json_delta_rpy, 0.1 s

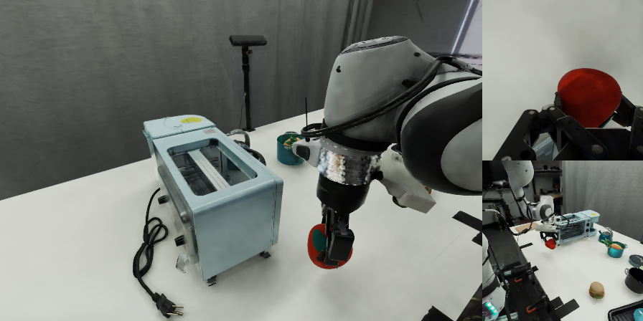R 433 242 90, -1 0 -100, -70 72 0, 68. Camera 272 546 458, 71 -49 -50, -57 -82 -2

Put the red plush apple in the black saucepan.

{"arm": {"grip": 0.34}}
